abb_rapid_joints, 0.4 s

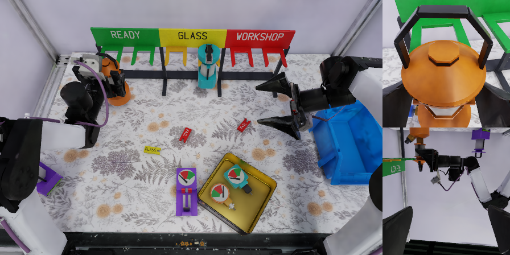R joints -6 109 90 -71 -57 86, 367 -177 216, 8 83 -55, -100 5 -6, 98. L joints -4 113 51 62 5 1, 535 267 145, 99 -13 1, -13 -99 -2, 76. Camera 14 7 708, 50 0 -87, 1 -100 1
T_ROB_R: MoveAbsJ [-5.8,108.8,90.2,-71.4,-56.5,86.4], vmax, fine, tool0;
T_ROB_R: g_MoveTo 97.8;
T_ROB_L: MoveAbsJ [-3.7,113.1,51.0,62.4,4.5,1.0], vmax, fine, tool0;
T_ROB_L: g_MoveTo 76.0;

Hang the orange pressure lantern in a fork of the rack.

T_ROB_R: g_MoveTo 98.8;
T_ROB_L: MoveAbsJ [-3.6,114.6,52.1,62.8,4.2,0.1], vmax, fine, tool0;
T_ROB_L: g_MoveTo 35.0;
